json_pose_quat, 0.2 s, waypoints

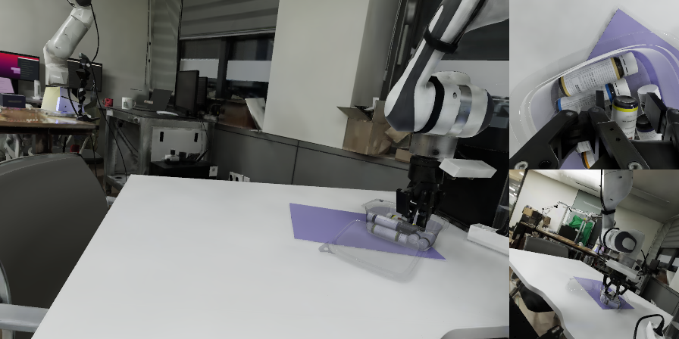R 578 -193 43, 0 0 -100, -20 98 0, 45. Camera -8 377 278, 94 -27 -20, -25 -96 12
{"arm": {"position": [0.578, -0.193, 0.043], "rotation": [0.000, -0.098, 0.995, 0.001], "gripper": 0.045}}

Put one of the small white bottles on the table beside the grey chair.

{"arm": {"rotation": [0.001, -0.098, 0.995, 0.001], "gripper": 0.005}}
